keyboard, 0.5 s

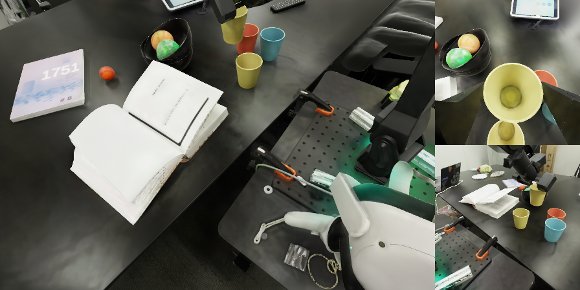R 28 291 609, -42 71 56, 80 0 60, 75. Camera 478, -4 84 53, 100 5 0

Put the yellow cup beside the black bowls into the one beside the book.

> d37 f5 s66 q1 x5
